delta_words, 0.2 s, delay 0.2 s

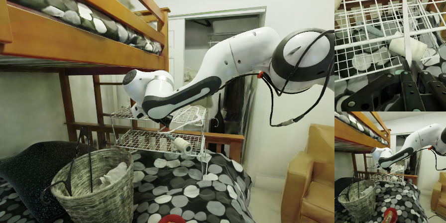R -4 243 790, 38 69 61, 86 -2 -51, 9. Camera 590, 0 22 98, 100 0 0

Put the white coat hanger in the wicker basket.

R right 1 up 49 near 25 tipnear 2 cw 1 tipleft 3 close 9
